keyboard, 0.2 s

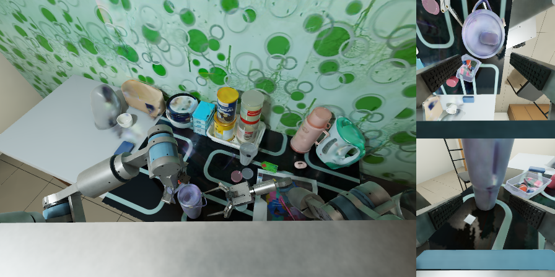R -13 911 261, -88 46 -12, -14 -1 99, 92. L -114 729 264, -1 100 -1, -34 -1 -94, 92. Base. Camera 1113, 0 82 57, 100 0 0

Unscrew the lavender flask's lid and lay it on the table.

R> a8 f3 s2 j3 L> f4 w2
